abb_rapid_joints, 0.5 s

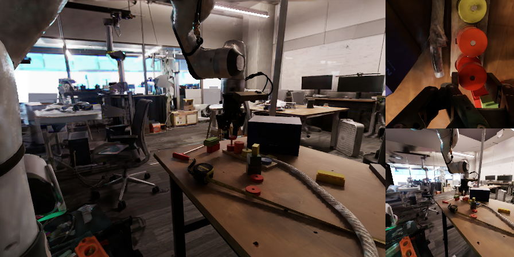R joints 8 34 8 -93 -4 127 -65, 669 175 71, 0 0 -100, -99 15 0, 36. Camera 65 -296 269, 64 74 -22, 76 -65 -2
MoveAbsJ [8.0,34.5,7.6,-92.9,-4.3,127.0,-65.2], vmax, fine, tool0;
g_MoveTo 36.0;

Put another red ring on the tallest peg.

MoveAbsJ [8.1,35.8,7.5,-94.5,-4.6,130.0,-65.1], vmax, fine, tool0;
g_MoveTo 0.0;
